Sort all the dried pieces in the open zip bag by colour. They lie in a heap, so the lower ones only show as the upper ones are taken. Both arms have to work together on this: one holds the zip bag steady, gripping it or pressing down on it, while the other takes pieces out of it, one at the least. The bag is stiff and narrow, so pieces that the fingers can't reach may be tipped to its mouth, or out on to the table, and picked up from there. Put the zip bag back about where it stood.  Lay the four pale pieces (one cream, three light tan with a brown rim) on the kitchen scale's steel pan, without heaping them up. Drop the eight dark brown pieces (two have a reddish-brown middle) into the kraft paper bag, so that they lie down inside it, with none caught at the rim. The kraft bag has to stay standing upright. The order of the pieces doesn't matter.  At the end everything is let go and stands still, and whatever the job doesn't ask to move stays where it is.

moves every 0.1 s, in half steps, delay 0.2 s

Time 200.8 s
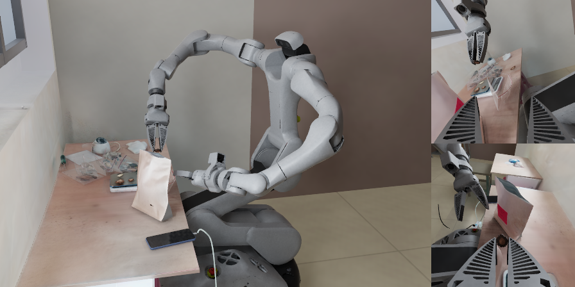C520 R439658673505567426403487481022e480578805 L469675649446532578580546537103e581603587 E500530

R525482456479512492500e510534512
R530484449476516489500
R528488461482510491500
R516478459483508494500
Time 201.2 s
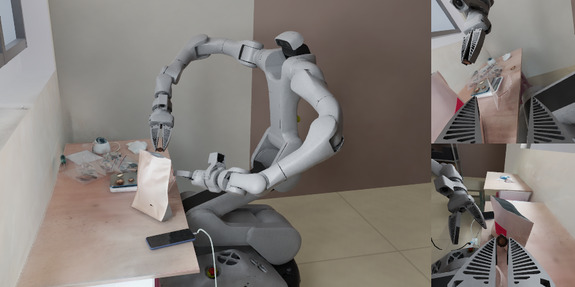C520 R444653662500555416401490493022e482583806 L469675649446532578580546537103e581603587 E500530

R506466445481512493500
R511466438481510493500
R498458426483508494500
R483446416485508494500
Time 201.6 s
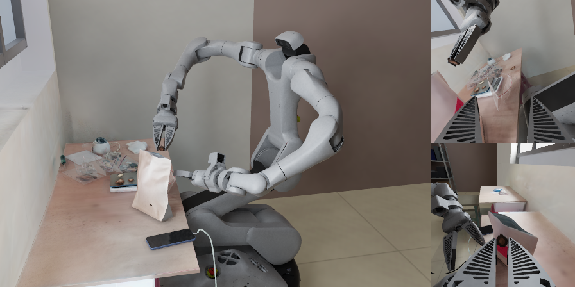C520 R446648653496544410400494502022e481586805 L469675649446532578580546537103e581603587 E500530

R480450424487508495500
R486460437491506496500e476512461
R494480466
R501504492
